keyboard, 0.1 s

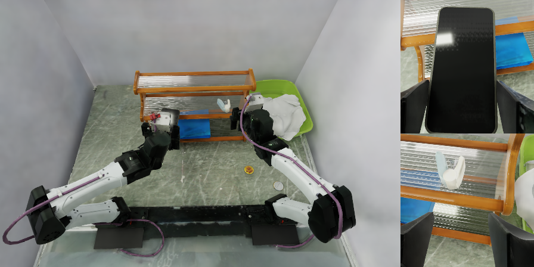R 176 729 546, -22 28 93, 98 4 22, 64. L -122 720 455, 8 29 95, 100 2 -9, 78. Camera 956, 1 85 53, 100 -2 0

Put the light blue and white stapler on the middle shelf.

R> d8 f4 s2 k2 e1 L> x41
